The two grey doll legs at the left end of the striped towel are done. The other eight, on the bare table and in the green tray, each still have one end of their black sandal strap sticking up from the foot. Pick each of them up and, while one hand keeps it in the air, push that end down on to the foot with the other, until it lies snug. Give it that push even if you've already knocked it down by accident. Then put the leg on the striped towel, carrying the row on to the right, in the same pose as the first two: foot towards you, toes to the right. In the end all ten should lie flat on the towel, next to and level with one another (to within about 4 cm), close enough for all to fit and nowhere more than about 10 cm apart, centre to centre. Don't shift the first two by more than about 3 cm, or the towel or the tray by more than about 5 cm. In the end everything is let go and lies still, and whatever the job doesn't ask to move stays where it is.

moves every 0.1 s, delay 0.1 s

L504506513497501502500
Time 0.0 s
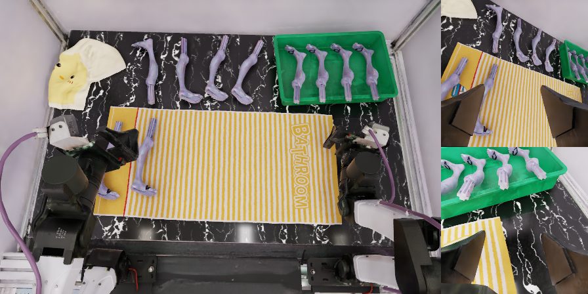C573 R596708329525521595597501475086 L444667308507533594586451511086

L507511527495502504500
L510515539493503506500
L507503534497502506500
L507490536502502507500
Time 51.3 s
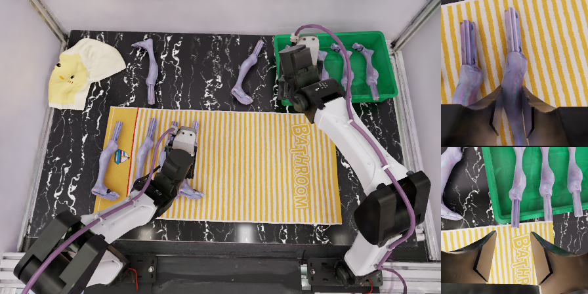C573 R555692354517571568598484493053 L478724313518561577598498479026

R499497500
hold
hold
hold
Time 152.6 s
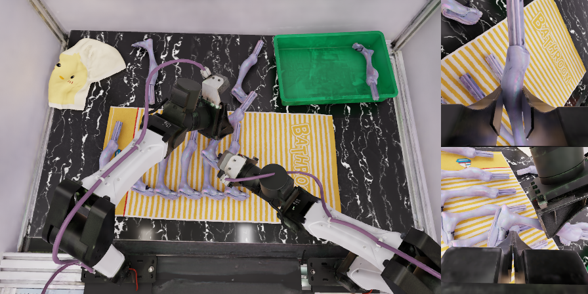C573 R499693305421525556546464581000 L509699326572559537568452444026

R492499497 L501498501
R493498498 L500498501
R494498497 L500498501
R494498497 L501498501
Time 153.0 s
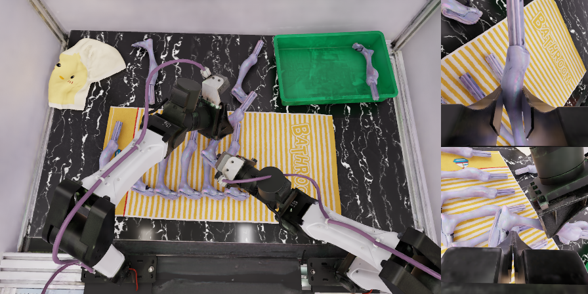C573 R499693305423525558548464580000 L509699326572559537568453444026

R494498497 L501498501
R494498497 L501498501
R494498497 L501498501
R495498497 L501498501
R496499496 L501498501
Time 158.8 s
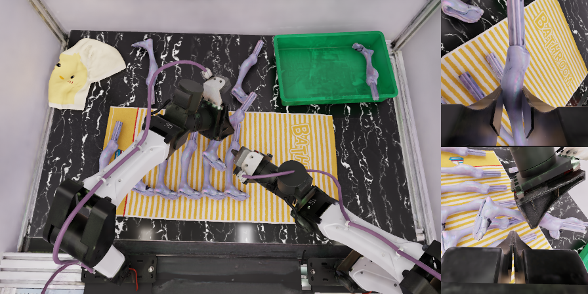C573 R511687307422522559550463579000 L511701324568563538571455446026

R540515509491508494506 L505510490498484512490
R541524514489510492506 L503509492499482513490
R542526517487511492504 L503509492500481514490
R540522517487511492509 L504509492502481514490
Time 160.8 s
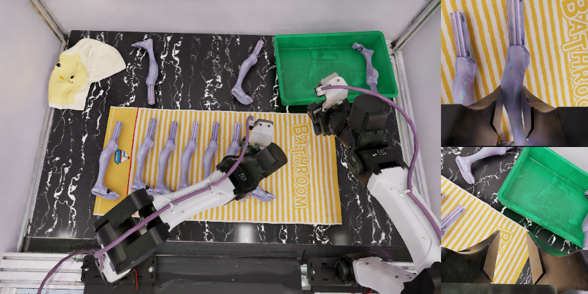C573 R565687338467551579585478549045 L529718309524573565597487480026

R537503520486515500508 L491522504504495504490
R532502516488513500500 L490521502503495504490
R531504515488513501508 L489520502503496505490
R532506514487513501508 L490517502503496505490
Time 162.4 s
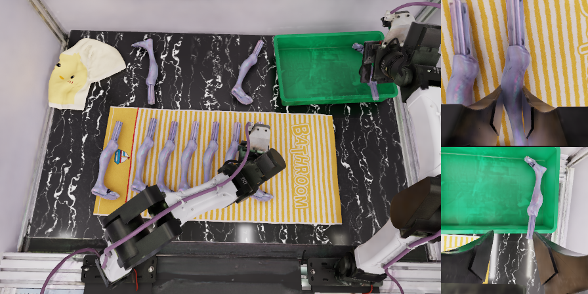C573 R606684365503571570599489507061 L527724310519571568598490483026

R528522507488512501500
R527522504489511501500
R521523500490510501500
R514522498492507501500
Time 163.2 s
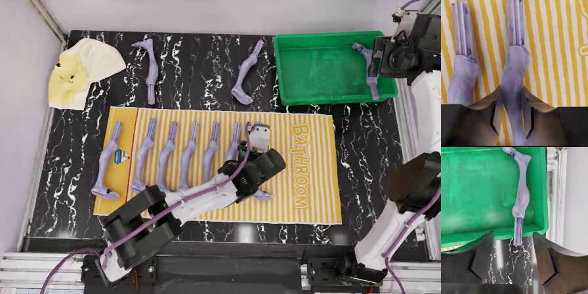C573 R615691369510577563599490496061 L527725310518571568598490484026

R509516499495504500500
R509515500496504500500
R508513500496504500500
R506510499497504500500
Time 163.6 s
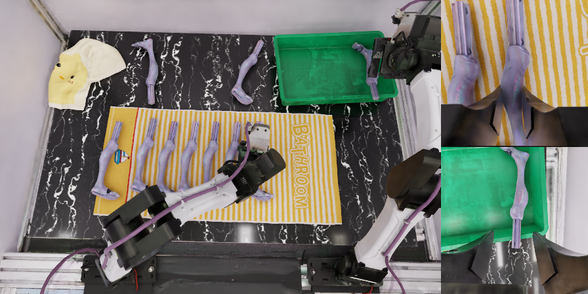C573 R617694370511578561599490495061 L527725310518571568598490484026

R505507499497503500500
R504506499497503500500
R504506499497503500500
R504507498497503500500
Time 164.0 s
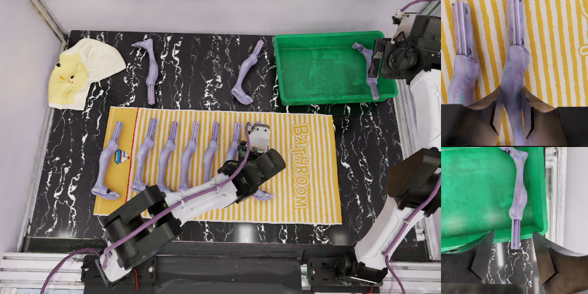C573 R617694370511578562599490495061 L527725310518571568598490484026

R503508496496502501500
R502507495497501501500
R502504497
hold
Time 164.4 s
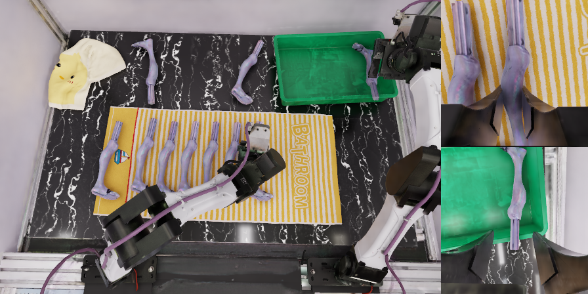C573 R618696369512580559599490493061 L527725310518571568598490484026

hold
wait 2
L500500500500500500521
L500500500500500500521
L500500500500500500519
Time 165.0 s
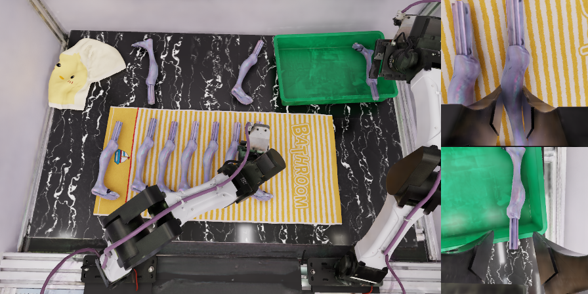C573 R618696369512580559599490493061 L527725310518571568598490484044

hold
hold
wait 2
R500514505500501498492 L499486495
R502528509500501497492 L497473491
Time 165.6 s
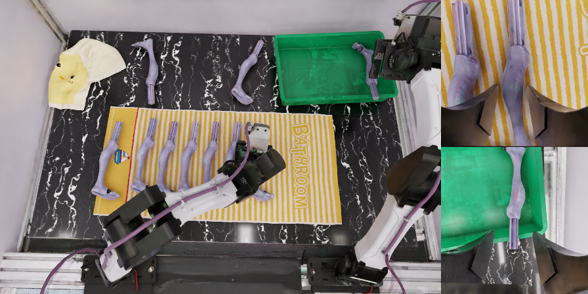C573 R618696369512580559599490493059 L527725310518571568598490484046

R503538512500502496494 L496465488
R505549513498502496500 L498457489
R507553514498502496500 L500455491502500497500
R505539512500502497500 L501466495502499498500
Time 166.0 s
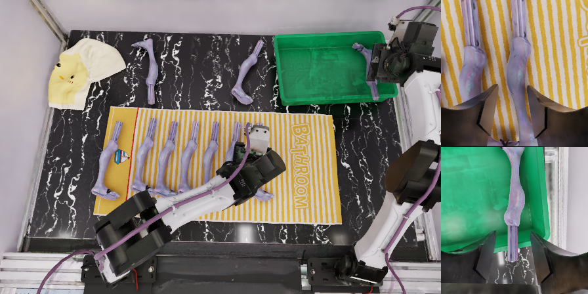C573 R620707372515580558599488491053 L525718306517573566598492483046

R504533510 L502474499502499498500
R504527510 L505479501503499497500
R505525511 L506480503503499496500
R505528509 L507479504503499496500
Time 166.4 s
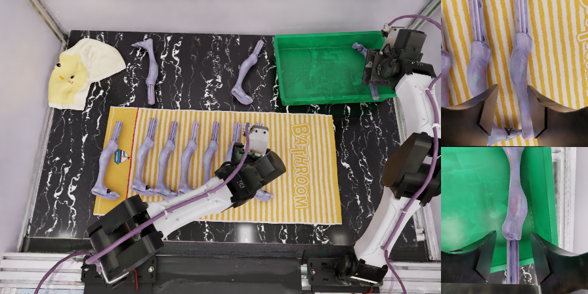C573 R621714375516579559599487491053 L523717305516574566598494483046

R503524504 L507479504503499496500
R501518501 L507480504503499496500
R500511500 L506484503503499496500
R500508500 L503492501
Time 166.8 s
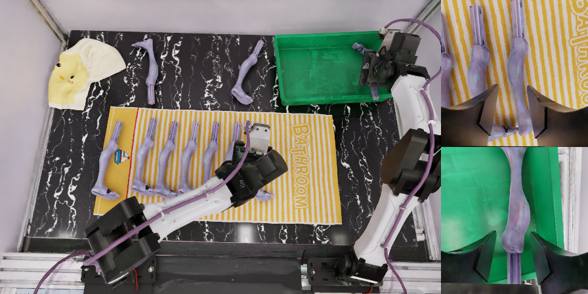C573 R621718376516579559599487490053 L525712306518571568598491483046

R500508499
R500508499 L500503500
R500508498 L500504500
R500507498 L500504500
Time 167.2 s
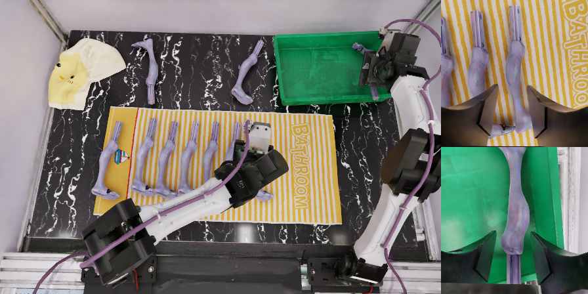C573 R622719376517579559599487490053 L525711306518571568598490484046

R500505499499500499460 L500504500
R500503499499500500460 L500503500
R500501500499500500460 L500503500
R500500500499500500471 L500503500
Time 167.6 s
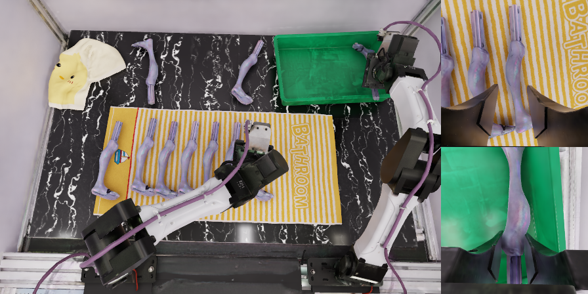C573 R622720376517579559599486490030 L525711306518571568598490484046

R500500500499500500471 L500503500
R500500500499500500471 L500503500
R500489500 L500503500
R500478500500500500490 L500503500
R500463500 L500503500
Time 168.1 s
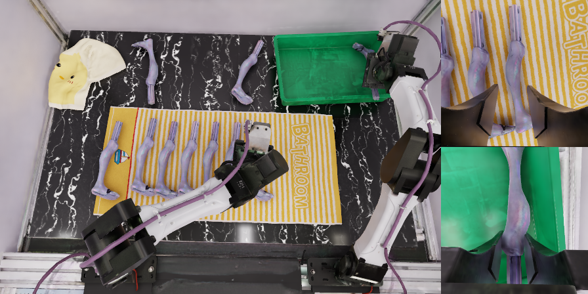C573 R622720376517580558599486490030 L525711306518571568598490484046

R500449501502499499490 L500503500
R500444504504499499490 L500503500
R498441503505498499490 L500503500
R494443498504496500490 L500503500
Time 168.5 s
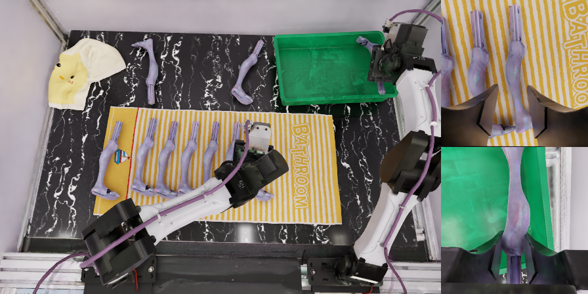C573 R622709377517579558598486490030 L525711306518571568598490484046

R492448496503495500490 L500502500
R483451494503489501490
R473455492503483501490
R461462488503476502490 L498499502499501501500
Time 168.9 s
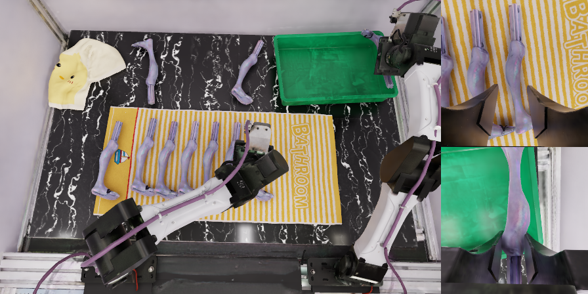C573 R622702375515581557599485495030 L525711306518571568598490484046

R452461485505471503490 L497498503498503501500
R447459483507468503490 L493495507494506502500
R447458485509467503490 L491491509491509503500
R449460488510467503490 L486486514488512503500
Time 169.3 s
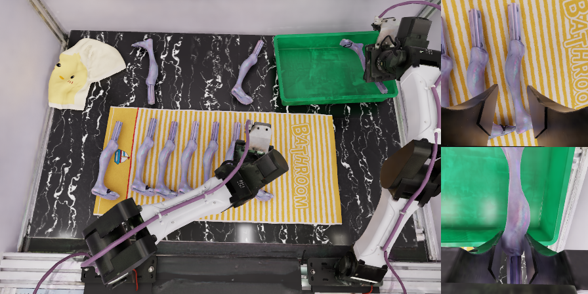C573 R609701369498584554597489520030 L525711306519573566598491481046

R449464489511466504490 L483483515486514503500
R449468487510466504490 L481485510485517502500
R448470486510466504490 L480485505484520502500
R447469485511466504490 L480485502484521500500
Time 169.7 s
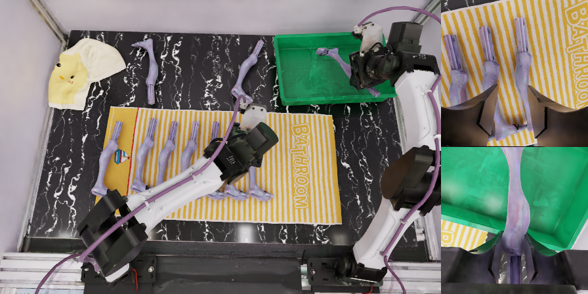C573 R597701365481584552588491546030 L520706314524579556596489474046

R447469484511466505490 L481482501484522499500
R447470483512466505490 L482480501485522496500
R447470482512466506490 L482480500486523495500
R447472480511466506490 L482483498487523493500
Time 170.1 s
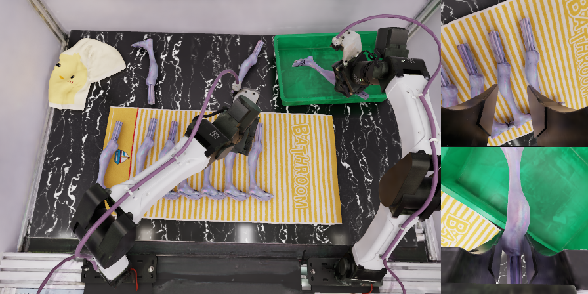C573 R584701360465582545572492569030 L514700318533584544591484463046

R447473480511465507490 L482485497487523492500
R446474478510465508490 L484484497489523490500
R447476475509465508490 L485482498490522488500
R447476473508466509490 L486480498492522486500
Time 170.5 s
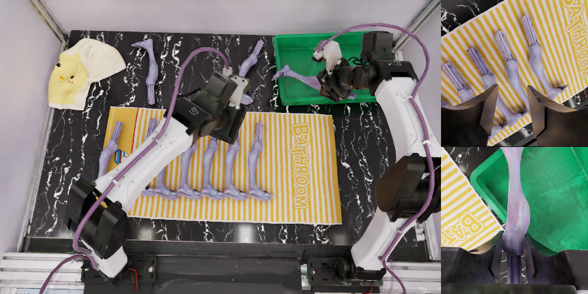C573 R571701357451579537549490587030 L507696322544584531583474451046

R446476471508466509490 L487479498493522484500
R446477470507466510490 L488479499494521483500
R446478469507466510490 L489478499495521482500
R446479469506466511490 L489478500497520481504
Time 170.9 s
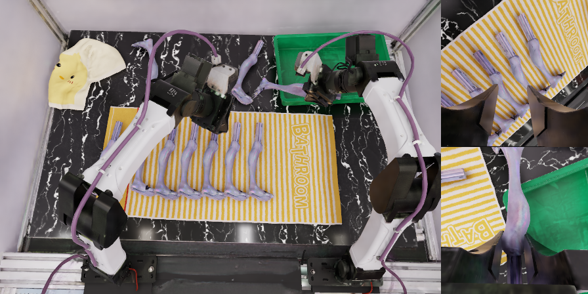C573 R558700352440577524522487597030 L501691325557580520573463442046

R446480471506467512490 L489477499498519480500
R445481472506467513490 L489477500500518478500
R445483474505467514490 L489476501501517477500
R445486472504467514490 L492477502502516477500
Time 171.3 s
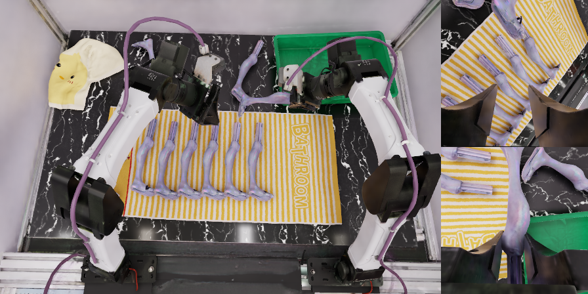C573 R545700346433573508493483598030 L496687329570571513560454435049

R445486471503468514490 L494478503503515478500
R448486469502470515490 L505484501503513481500
R452484470501473515490 L513489498502511483500
R459483472500477514490 L517493497501509486500
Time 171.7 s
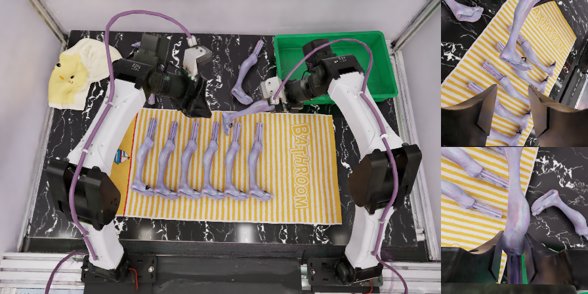C573 R531701341429570491467478592030 L494686332579561509549448430049

R465483474499481513490 L520496497501508488500
R471482476498485512490 L521499495500507490500
R475482477497487512490 L520501494499506492500
R478482479497490511490 L520502491498505493500
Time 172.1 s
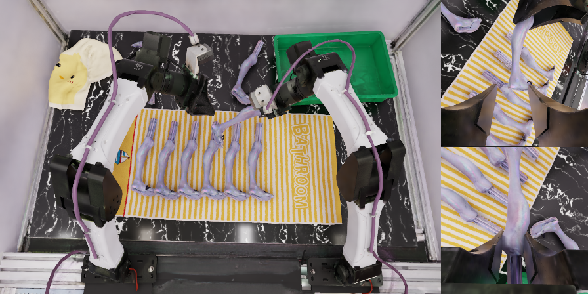C573 R524702338429567481454475585030 L497686335581557510545449426049

R480482481496491511490 L519503490497504493500
R481481482496492511490 L516504490496504494500
R480481483496493511490 L514503491496503494500
R480482482496493510490 L514502491496503494500
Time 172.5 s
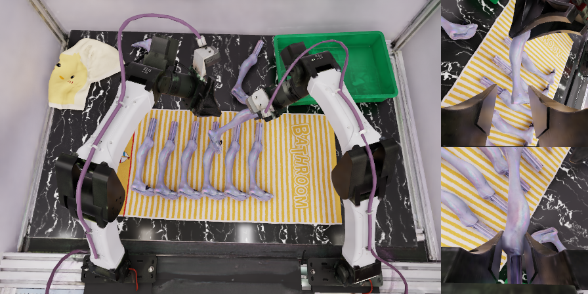C573 R521702336429566477448473581030 L500687335582556509543449425049

R482481482496494510490 L512502491496503495500
R485481484496496509490 L509502490495503495500
R488481486495497509490 L507500490495503495500
R490481487495498509490 L505500490495503496500
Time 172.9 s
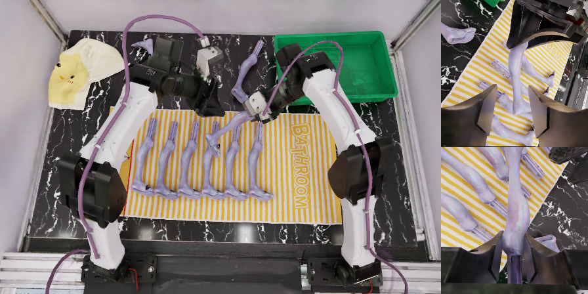C573 R519703335429566474446472579030 L502688335583555510543449425049

R490481488495499509490 L505501490495504496500
R490481488495499509490 L505501490496504496500
R491482489495499508490 L505500490496504496500
R492483491496499506490 L504498490496503496500
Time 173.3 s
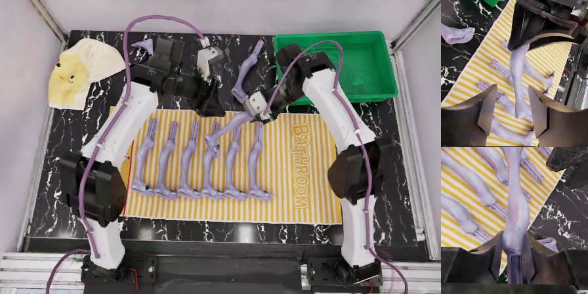C573 R518701333427562472446472579030 L503688334584554508541447426049

R494486494498500505490 L503498492497502497500
R495491497499500504490 L501499494
R498497498 L500499497
R500498499 L500498499
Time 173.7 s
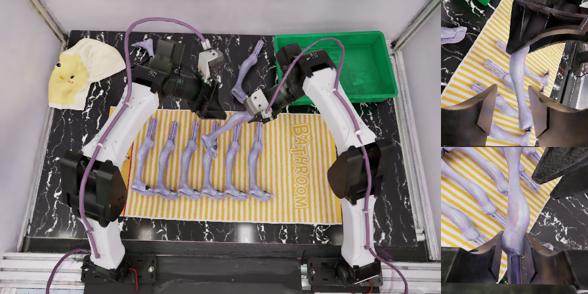C573 R516698332424558470447471580030 L504688332585552505538444426049

L499498500
L499498500
L499498500
hold
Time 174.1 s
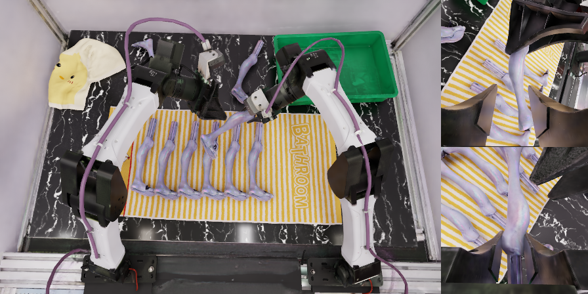C573 R516698332424558470447472580030 L504688332585552504538444427049

hold
R501498501 L499498501
R501498501 L499498501
R501498501 L499498501
